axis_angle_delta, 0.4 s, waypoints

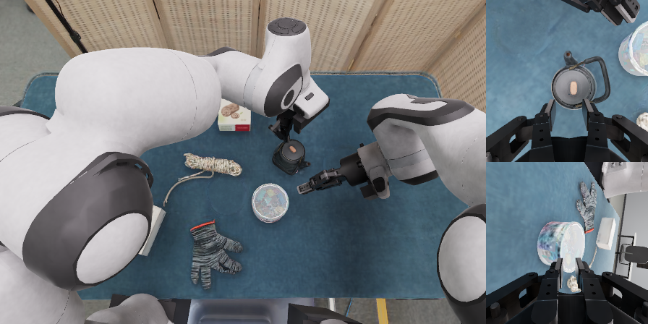R 381 -141 102, -32 79 -53, -20 49 85, 17. L 525 -88 132, -14 -19 -97, -75 66 -2, 34. Camera 154 1 858, 35 4 -94, 12 -99 0

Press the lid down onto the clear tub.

right position: 0.0 0.0 0.0; gripper: 1.7
left position: -0.8 0.2 1.0; rotation: -0.21 0.86 -0.46 2.2; gripper: 3.4
